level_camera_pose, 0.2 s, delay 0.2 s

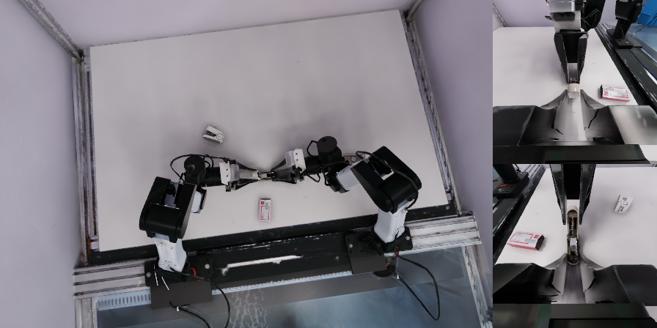R 97 1142 205, -97 22 -13, -13 1 99, 27. L 23 1103 194, 99 6 10, 10 -1 -99, 22. Camera 1163, 0 98 20, 100 0 0
R524785301403522487487501599027 L506776299599506510510499401022

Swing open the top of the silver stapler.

R524786301403522487487501599017 L504779298599509513513498401019
